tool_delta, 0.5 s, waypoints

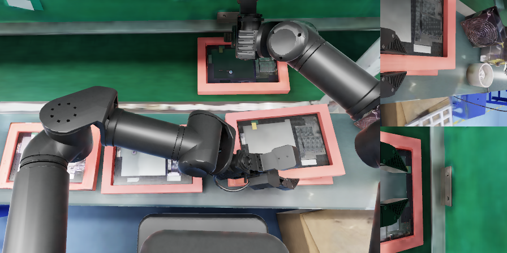R 123 719 518, 1 82 58, 100 0 -1, 45. L 247 767 104, 70 71 6, 9 0 -100, 28. Camera 852, -4 95 31, 100 4 0

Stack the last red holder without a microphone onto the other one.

R500500500500500500499 L367488358498500502491
